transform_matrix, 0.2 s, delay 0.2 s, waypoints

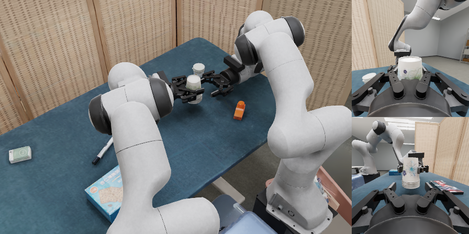R 532 -326 80, 3 100 0, 100 -3 -1, 85. L 529 -285 122, -30 -95 0, -95 30 0, 60. Camera -332 454 1088, 57 -41 -71, -59 -80 -1
right matrix: 0.006 0.999 0.032 0.532 0.003 -0.032 0.999 -0.326 1.000 -0.006 -0.003 0.080; gripper: 0.085
left matrix: 0.000 -0.954 -0.300 0.529 0.003 0.300 -0.954 -0.285 1.000 -0.001 0.003 0.122; gripper: 0.060

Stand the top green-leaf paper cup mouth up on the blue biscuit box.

right matrix: -0.004 1.000 0.031 0.532 0.004 -0.031 1.000 -0.326 1.000 0.005 -0.004 0.080
left matrix: 0.001 -0.954 -0.301 0.530 -0.012 0.301 -0.954 -0.285 1.000 0.005 -0.011 0.133
